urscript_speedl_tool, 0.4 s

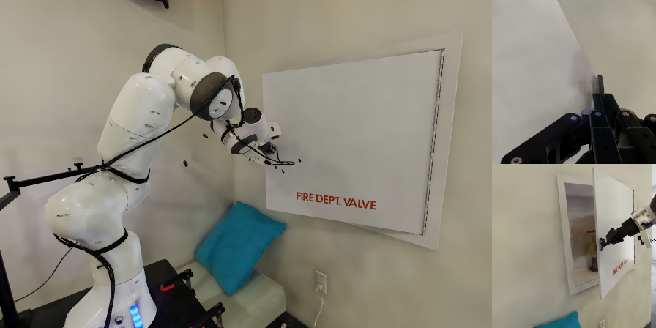R 83 184 1164, 19 51 84, -79 -42 44, 8. Camera 526, -1 20 98, 100 5 0

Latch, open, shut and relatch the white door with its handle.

speedl(in_tool([0.066, -0.007, -0.101, -0.14, 0.06, -0.10]), a=5)
rq_move(255)
